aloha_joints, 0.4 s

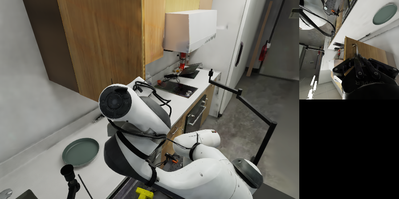R joints -39 -83 44 -105 8 77 49, 217 243 777, 49 -67 -56, 81 59 0, 9. Camera -177 670 1145, 50 -70 -51, -81 -58 0
[-0.681, -1.440, 0.760, -1.835, 0.148, 1.340, 0.858, 0.10]

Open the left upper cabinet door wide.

[-0.672, -1.424, 0.768, -1.822, 0.151, 1.331, 0.872, 0.00]
